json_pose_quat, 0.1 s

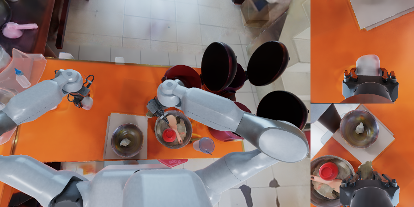R 346 -81 236, -3 9 -100, 75 66 4, 32. L 434 305 116, -4 1 -100, -90 44 4, 66. Camera 154 25 1076, 28 -14 -95, -1 -99 15
{"right": {"position": [0.346, -0.081, 0.236], "rotation": [0.033, -0.408, -0.912, -0.036], "gripper": 0.032}, "left": {"position": [0.434, 0.305, 0.116], "rotation": [0.012, 0.531, -0.847, -0.014], "gripper": 0.066}}

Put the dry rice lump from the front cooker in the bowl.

{"right": {"position": [0.299, -0.045, 0.206], "rotation": [0.050, -0.408, -0.911, -0.042], "gripper": 0.030}, "left": {"position": [0.433, 0.368, 0.112], "rotation": [0.002, 0.589, -0.808, -0.007], "gripper": 0.060}}
